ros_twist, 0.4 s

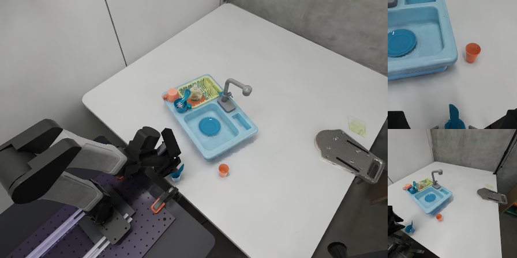R 267 -41 124, 66 -33 -68, -45 -89 0, 40. Camera 65 -321 897, 40 36 -84, 66 -75 0

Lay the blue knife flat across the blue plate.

twist: {linear: {x: 0.021, y: -0.026, z: -0.025}, angular: {x: 0.05, y: -0.06, z: 0.30}}
gripper: {position: 0.040}
